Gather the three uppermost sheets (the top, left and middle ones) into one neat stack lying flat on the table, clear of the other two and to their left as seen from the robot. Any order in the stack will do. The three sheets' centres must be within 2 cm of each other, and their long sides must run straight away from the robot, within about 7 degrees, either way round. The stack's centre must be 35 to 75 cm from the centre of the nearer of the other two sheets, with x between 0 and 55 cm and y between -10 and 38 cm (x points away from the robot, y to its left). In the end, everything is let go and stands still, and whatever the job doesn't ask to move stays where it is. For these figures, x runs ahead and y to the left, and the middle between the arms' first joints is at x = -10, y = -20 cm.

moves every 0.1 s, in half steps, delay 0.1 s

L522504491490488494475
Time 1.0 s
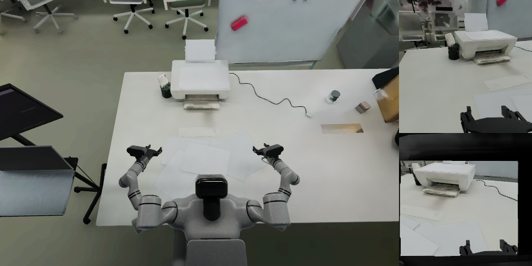C562 R585813398477560577596500528066e578773289 L426812396522559578597497475066e436773286

L545506482481478489475
L563510475478476489484
L561512474478474489500e519502484
L554514475478474489500
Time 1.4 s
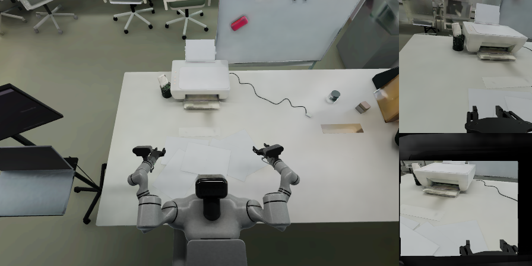C562 R585813398477560577596500528066e578773289 L438814392515568572599484495041e442774285

L545514475478474491500
L550514475477476489500e492500515
L554510477477476489500
L547512478478476491500
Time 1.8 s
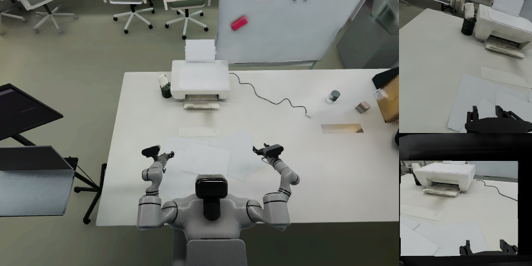C562 R585813398477560577596500528066e578773289 L448817386508579561595476519041e442774287

L557510480479476490500e495498543
L556512478479476490500e493496548
L553512480479476490500
L553514480478476489500
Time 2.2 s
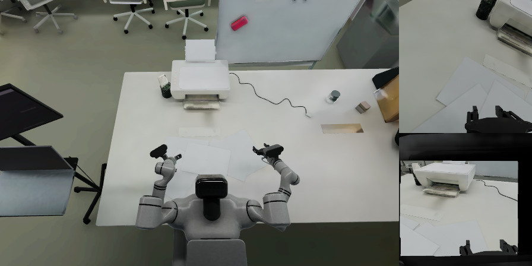C562 R585813398477560577596500528066e578773289 L459820382505586550588473539041e442774295

L559514479478476487500e505488558
L559514479478476489500e505486558
L555512481479478490500
L557514480478478489500
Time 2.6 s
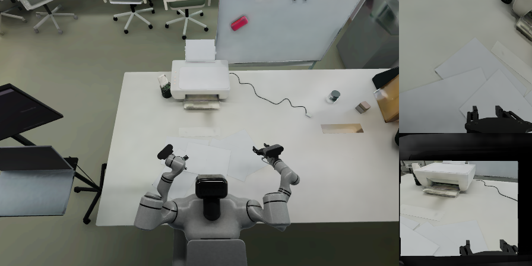C562 R585813398477560577596500528066e578773289 L470823377505593536575473560041e444772306

L561516478478476487500e511482548
L560516476478476487500
L554516479478476489500
L559518479478474487500
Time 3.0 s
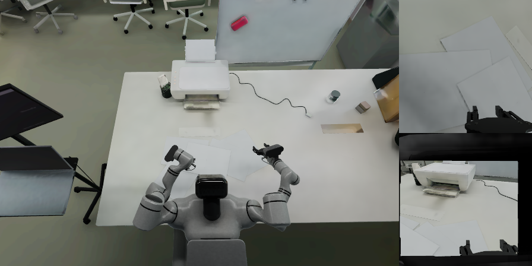C562 R585813398477560577596500528066e578773289 L481827372508597521559478578041e448768314

L559520479478476487500
L557520480479476486500
L557522480479476486500
L555524481479476486500
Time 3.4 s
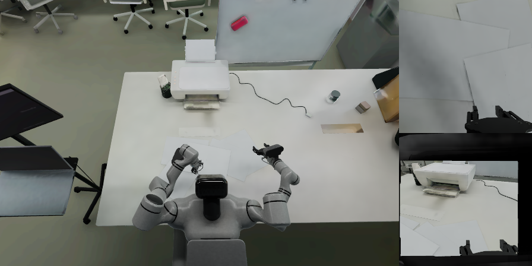C562 R585813398477560577596500528066e578773289 L493832367515599507540488591041e451766320

L548520484482478487500
L535514489487486491500
L527514491493492495500
L523514493496494497500e493492513
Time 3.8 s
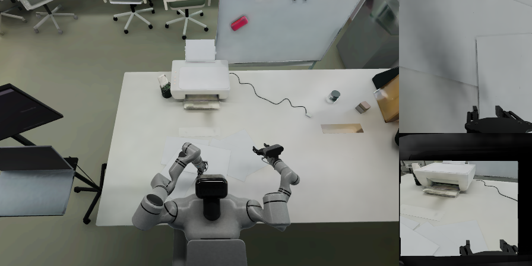C562 R585813398477560577596500528066e578773289 L501836364522597498527496596041e453764323

L519514493496496497500e489490514
L511510499496496497500
L508508498
L512508496
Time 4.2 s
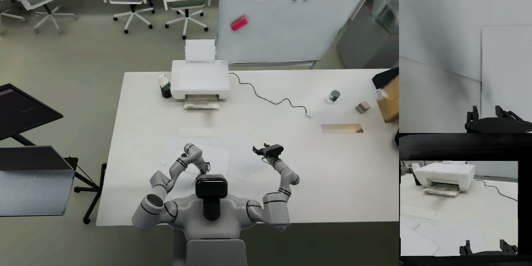C562 R585813398477560577596500528066e578773289 L505839362524597495523499597041e452762325

L513508495499498498500e488490515
L512508496497496499500e483486520
L505506504
L504502503
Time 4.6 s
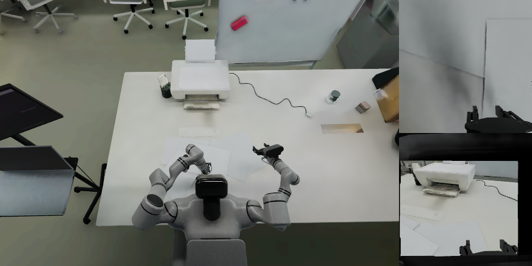C562 R585813398477560577596500528066e578773289 L507841361525597495522500598041e451761327

hold
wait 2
L502504504499498498500
L502508508
L503510510
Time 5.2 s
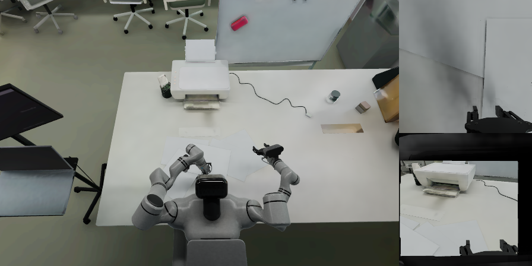C562 R585813398477560577596500528066e578773289 L507842362525597494520500598041e450760328

L503506505500498500500e487486518
L503506501e480484519
L495506507
L496510506
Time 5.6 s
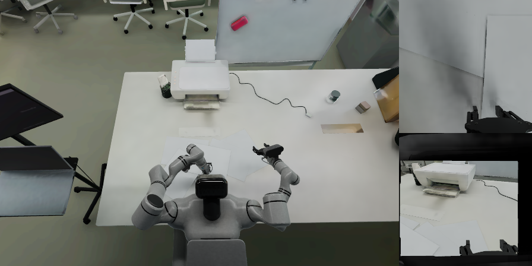C562 R585813398477560577596500528066e578773289 L508843362525597494520501598041e449758330

L499510503
L500510500e491492509
L500512500e488488513
L496510506
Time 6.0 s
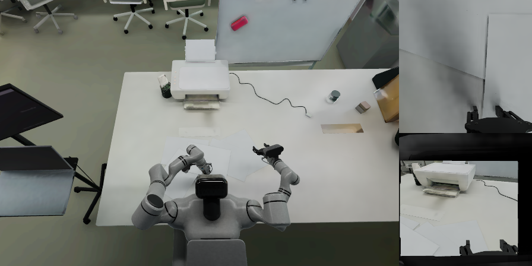C562 R585813398477560577596500528066e578773289 L508846362525597494520501598041e449757331

L497510504
L498510501
L500512500
L500500500
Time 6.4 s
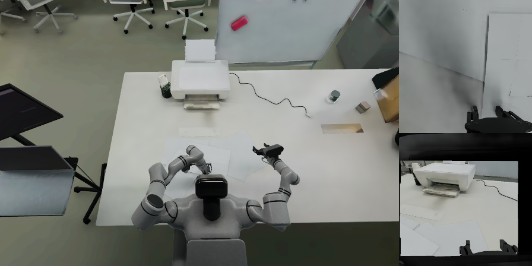C562 R585813398477560577596500528066e578773289 L508847363525597495520500598041e449757331

L500500500
hold
hold
L497502499500500500461
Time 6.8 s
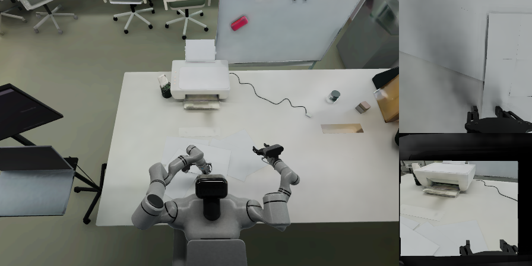C562 R585813398477560577596500528066e578773289 L508847363526597495520500598040e449757331

L497502499500500500461
L497502499500500500475
L500500500500500500493
L500500500500500500493
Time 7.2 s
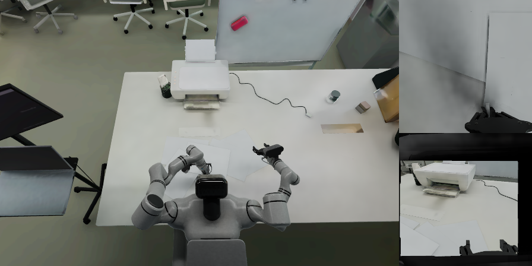C562 R585813398477560577596500528066e578773289 L508848363526597495520500598009e449757331

L501500502500500500493
L499478498
L501454493
L495470496
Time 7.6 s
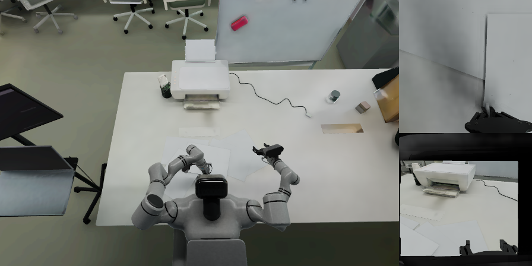C562 R585813398477560577596500528066e578773289 L508844362526597495520500598009e448757331

L494492501
hold
hold
hold
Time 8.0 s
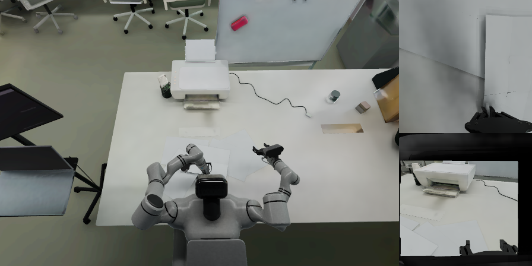C562 R585813398477560577596500528066e578773289 L507842362525597495520500598009e446756332

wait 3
L475490495501510502493
L448480491499518503493
L429480489498520505493
L427480488500522504493
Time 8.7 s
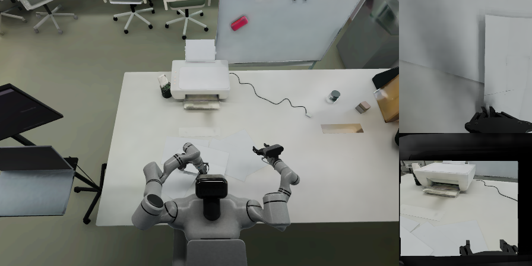C562 R585813398477560577596500528066e578773289 L500838360523597492531501595009e441755332

L449486492500514504493
L446490491500512504493
L441488485499520503493
L445494490498514505493
